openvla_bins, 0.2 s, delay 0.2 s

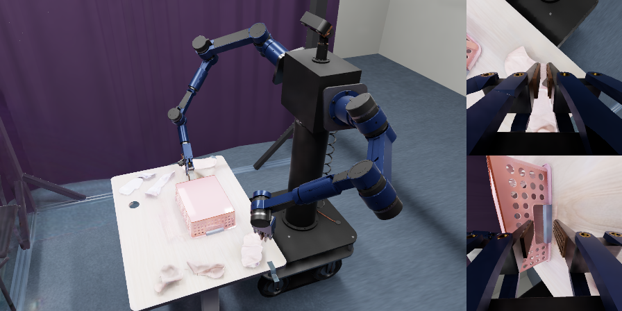R -200 122 1797, 21 92 -33, -20 37 91, 29. L 123 324 1474, 9 58 81, 89 33 -33, 9. Camera 1159, 0 -83 -56

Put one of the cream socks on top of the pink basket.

128 128 128 128 128 128 102 136 80 99 134 150 155 0
